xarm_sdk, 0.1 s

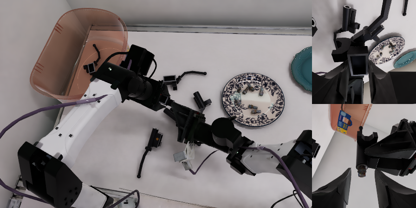R 303 77 171, 43 89 -14, -27 28 92, 38. L 328 120 186, 29 -14 -95, 86 -40 32, 28. Camera 2 3 876, 40 18 -90, 7 -98 -16
right.set_servo_cartesian([303.1, 77.0, 170.6, 98.7, 21.4, 157.2])
right.set_gripper_position(371)
left.set_servo_cartesian([328.4, 120.0, 186.2, 161.1, 0.5, 65.1])
left.set_gripper_position(276)

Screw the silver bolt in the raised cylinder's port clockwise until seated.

right.set_servo_cartesian([304.2, 75.9, 167.6, 98.8, 21.0, 157.2])
right.set_gripper_position(0)
left.set_gripper_position(0)
